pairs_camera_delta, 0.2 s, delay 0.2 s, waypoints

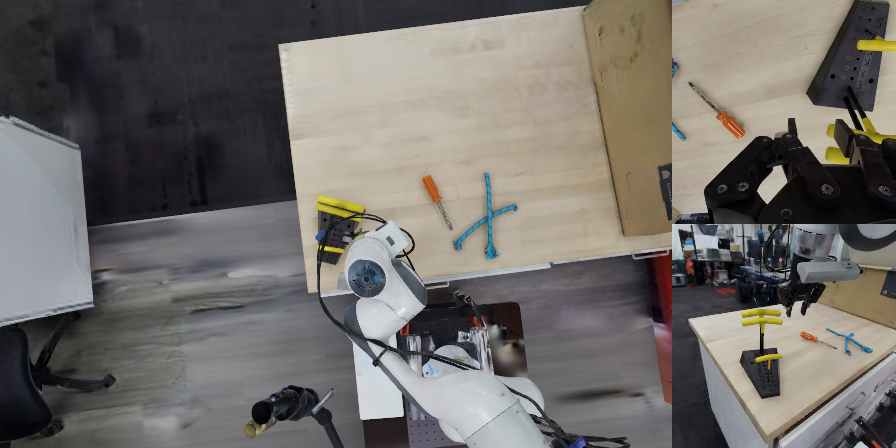R 88 27 1047, 10 -21 97, -98 -17 7, 44. Camera 1271, 0 -7 -100

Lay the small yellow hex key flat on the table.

position x=-40 y=+32 z=+28 rotation rx=+7.9 ry=+0.2 rz=-0.3 grip=-1
